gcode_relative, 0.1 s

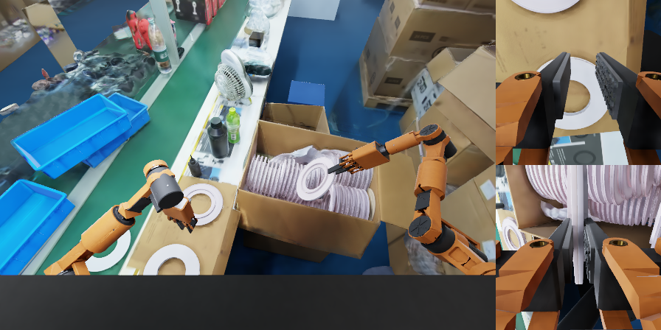R 571 -329 182, 14 58 -80, -15 -79 -59, 8. L 352 199 172, -1 0 -100, -36 -93 0, 22. Base. Camera 59 0 924, 59 0 -81, 0 -100 0

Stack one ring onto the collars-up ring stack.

T1 G91 G1 X-8.1 Y11.1 Z-0.4 A6.1 B-0.4 C0.4 S0.0
T2 G91 G1 X7.8 Y-16.0 Z13.0 A0.0 B-0.3 C2.3 S24.1
